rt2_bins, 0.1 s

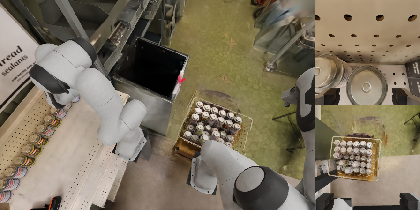R 311 -454 429, 0 0 -100, -1 -100 0, 78. L 105 775 115, 0 32 -95, 100 0 0, 62. Camera -137 25 1029, 37 14 -92, 36 -93 0

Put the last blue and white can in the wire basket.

0 128 128 128 128 128 128 0 128 129 124 128 128 128 47
